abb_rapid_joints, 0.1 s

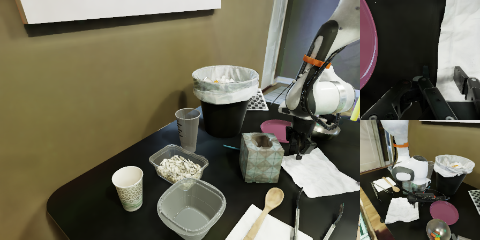R joints -19 32 -3 -143 18 176 -94, 390 -190 17, 0 0 -100, -81 59 0, 40. Camera 221 604 543, 63 -62 -46, -72 -69 -4
MoveAbsJ [-18.9,32.4,-3.4,-143.4,17.8,175.8,-94.2], vmax, fine, tool0;
g_MoveTo 39.9;

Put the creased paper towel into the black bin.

g_MoveTo 0.0;
